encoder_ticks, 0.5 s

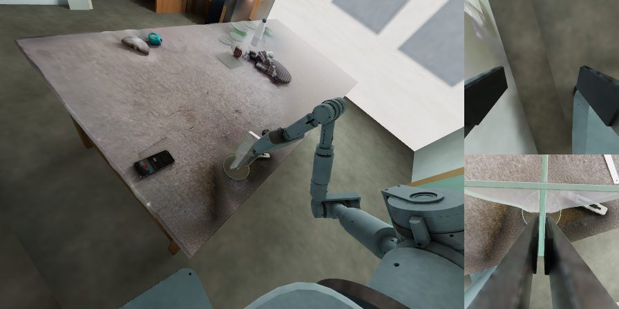R joints 148 -53 -76 -116 42 128 10, 499 -507 185, 25 -2 -97, -7 -100 0, 5. L joints -86 -89 102 -100 15 45 -17, 352 415 -249, 32 2 -95, -1 -100 -3, 88. Base. Head -37 60. Camera 295 -29 719, 33 -54 -77, -50 -80 34
3730,1450,1185,724,2528,3507,2164,5,1065,1037,3207,906,2218,2565,1857,88,0,0,2048,1623,2728

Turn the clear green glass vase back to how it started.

3730,1450,1185,724,2528,3505,2164,50,1065,1037,3207,906,2218,2565,1857,88,0,0,2048,1624,2729
